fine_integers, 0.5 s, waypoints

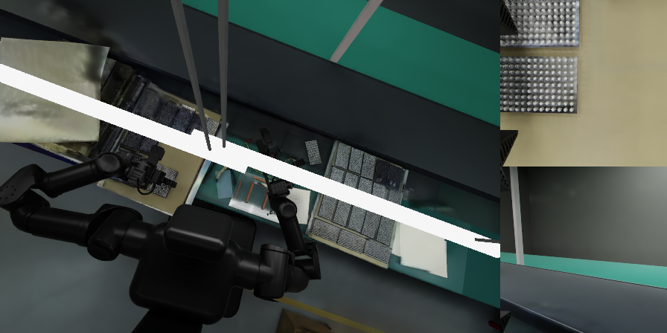R 503 -106 236, 83 54 -11, -11 -4 -99, 108. L 208 254 82, 0 0 -100, -12 -99 0, 92. Camera 131 -57 1177, 22 -5 -97, 24 -96 11
50338,-10556,23640,-15137,8458,-7215,10771,20806,25417,8228,31309,-1958,24,9200

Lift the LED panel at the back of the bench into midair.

54638,-16932,15880,-19915,1335,-11611,10720,20777,25365,8234,31344,-1897,-39,9214
